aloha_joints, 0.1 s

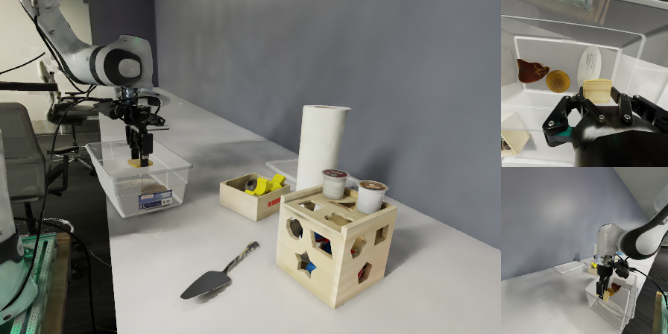R joints 18 -10 27 -146 7 137 26, 306 315 67, -3 1 -100, -26 96 2, 66. Camera 209 -628 359, 42 85 -31, 90 -43 5
[0.321, -0.166, 0.474, -2.555, 0.118, 2.399, 0.454, 0.75]

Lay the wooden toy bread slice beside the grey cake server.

[0.349, -0.399, 0.422, -2.545, 0.180, 2.180, 0.392, 0.30]
